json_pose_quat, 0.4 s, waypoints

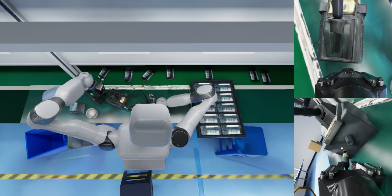R 263 139 37, -8 96 -28, 49 -20 -84, 16. L 364 321 77, -3 -19 -98, -94 34 -4, 0. Camera -36 -21 1188, 32 0 -95, -1 -100 0
{"right": {"position": [0.263, 0.139, 0.037], "rotation": [0.589, -0.766, -0.227, -0.125], "gripper": 0.016}, "left": {"position": [0.364, 0.321, 0.077], "rotation": [0.068, 0.572, -0.815, 0.072], "gripper": 0.000}}

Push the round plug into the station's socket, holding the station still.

{"right": {"position": [0.264, 0.142, 0.038], "rotation": [0.590, -0.765, -0.227, -0.124], "gripper": 0.000}, "left": {"position": [0.362, 0.319, 0.075], "rotation": [0.070, 0.570, -0.815, 0.073]}}
